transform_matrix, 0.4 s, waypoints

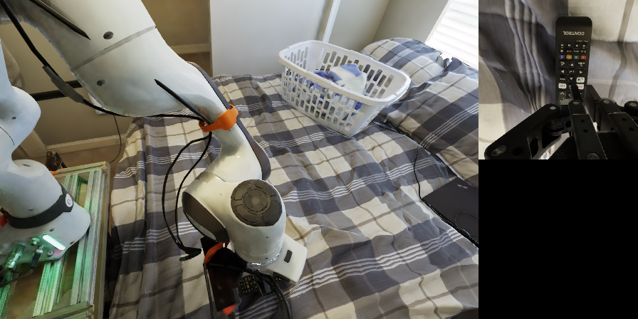R 467 -300 170, 12 4 -99, 0 100 4, 11. Camera 333 -471 779, 25 65 -72, 95 -32 4
matrix: -0.992 0.004 0.124 0.467 0.009 0.999 0.036 -0.300 -0.124 0.037 -0.992 0.170; gripper: 0.011

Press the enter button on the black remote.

matrix: -0.990 0.013 0.139 0.468 0.019 0.999 0.043 -0.299 -0.138 0.045 -0.989 0.253; gripper: 0.070
